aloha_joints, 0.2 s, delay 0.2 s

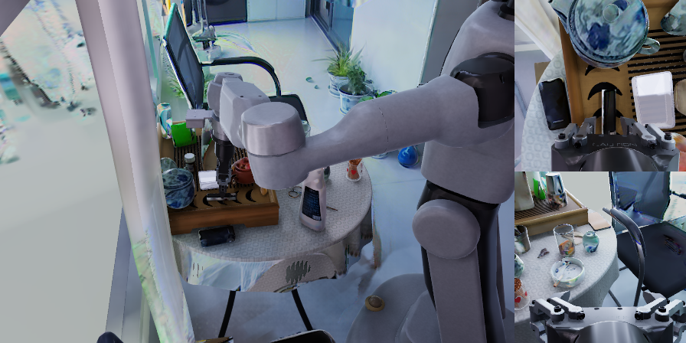R joints -108 80 72 135 13 -33 -46, 296 -322 150, 77 23 -59, 28 -96 -1, 101. L joints 159 40 -116 -88 -165 12 -73, 527 264 92, 11 1 -99, 61 -79 6, 36. Camera -102 963 867, 47 -64 -61, -81 -59 -1
[2.767, 0.697, -2.019, -1.529, -2.884, 0.202, -1.274, 0.36, -1.887, 1.394, 1.260, 2.353, 0.227, -0.576, -0.806, 1.00]

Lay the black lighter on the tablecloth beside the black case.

[2.769, 0.708, -1.989, -1.513, -2.875, 0.198, -1.241, 0.36, -1.887, 1.394, 1.260, 2.353, 0.227, -0.576, -0.806, 1.00]
